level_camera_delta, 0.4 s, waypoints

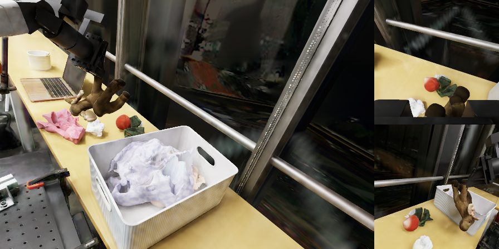R -240 242 636, 33 53 78, 92 1 -40, 21. Camera 560, 11 49 87, 97 -22 0

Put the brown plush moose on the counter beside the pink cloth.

R466621543477496510479
